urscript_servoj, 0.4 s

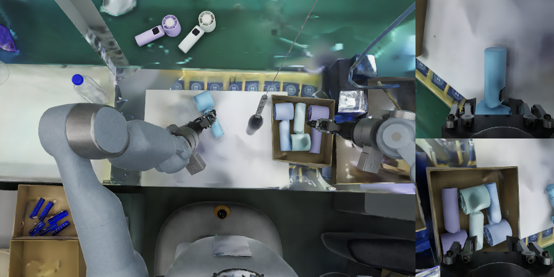R joints 61 10 -105 114 -31 40 -31, 417 -254 147, 25 40 -88, 9 90 43, 45. L joints 123 80 -48 -118 -27 28 -14, 459 60 46, 52 -29 -81, -36 78 -51, 52. Camera 208 42 1285, 14 1 -99, 3 -100 -1
servoj([1.0638, 0.1765, -1.8337, 1.9857, -0.5478, 0.6951, -0.5353]) # right
rq_move(144) # right
servoj([2.1487, 1.3947, -0.8331, -2.0541, -0.4771, 0.4958, -0.2374]) # left
rq_move(128) # left

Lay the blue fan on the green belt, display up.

rq_move(143) # right
servoj([2.2134, 1.3648, -0.8670, -1.9968, -0.4135, 0.5076, -0.1906]) # left
rq_move(171) # left
